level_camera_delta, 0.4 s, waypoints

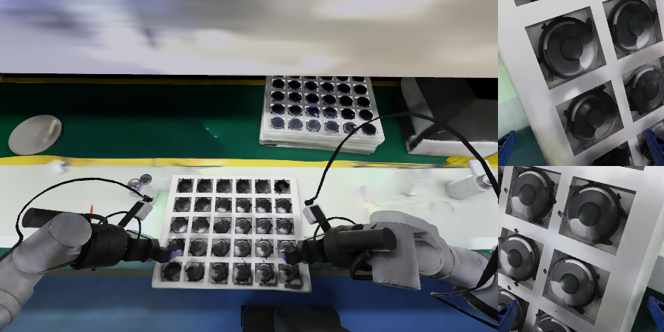R 141 658 66, -43 89 15, 88 38 29, 103. L -233 661 70, 43 89 14, 88 -37 -31, 103. Camera 740, 1 90 44, 100 -1 0

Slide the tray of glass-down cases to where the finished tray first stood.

R490523500499500499499 L511520501500500500500
